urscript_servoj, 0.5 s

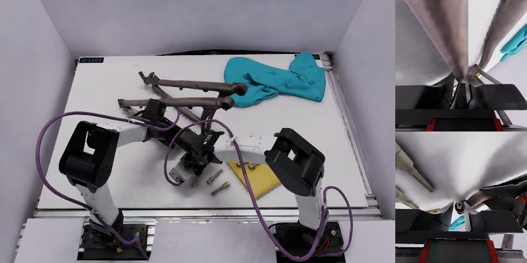R joints 58 113 73 -30 11 -82, 284 24 31, 34 19 -92, 60 71 37, 28. L joints -21 103 53 -10 17 -75, 336 89 28, 34 -44 -83, 66 -52 55, 28. Camera -176 24 953, 51 1 -86, 0 -100 -2
servoj([1.0086, 1.9755, 1.2779, -0.5237, 0.1837, -1.4253]) # right
rq_move(171) # right
servoj([-0.3688, 1.8023, 0.9265, -0.1830, 0.2888, -1.3130]) # left
rq_move(172) # left

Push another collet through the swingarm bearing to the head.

servoj([1.0085, 1.9701, 1.2713, -0.5111, 0.1812, -1.4251]) # right
rq_move(255) # right
servoj([-0.3599, 1.8060, 0.9411, -0.1951, 0.2891, -1.3077]) # left
rq_move(255) # left
